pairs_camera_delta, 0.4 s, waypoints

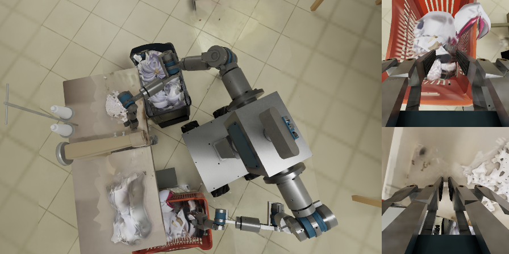R -398 6 1391, -27 29 92, -48 -87 13, 11. L -9 626 1417, -47 22 86, -16 -97 17, 46. Base. Camera 1394, 0 -16 -99

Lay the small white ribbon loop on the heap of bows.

R: position x=+6 y=-9 z=-18 rotation rx=+0.3 ry=+0.0 rz=+0.0 grip=-11 | L: rotation rx=-0.1 ry=+0.0 rz=+0.0 grip=+2 | base forward=+0 left=+0 turn_left=+0.0
